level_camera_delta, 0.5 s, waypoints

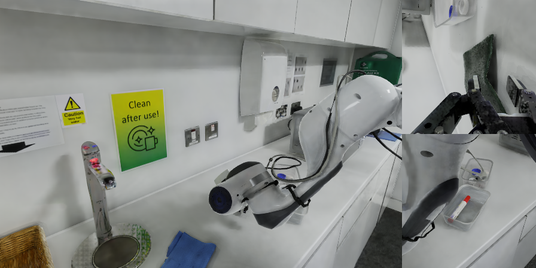R 188 486 768, 42 44 80, -12 90 -43, 40. Camera 523, 0 30 95, 100 1 0

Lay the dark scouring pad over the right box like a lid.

R521505548499502499499
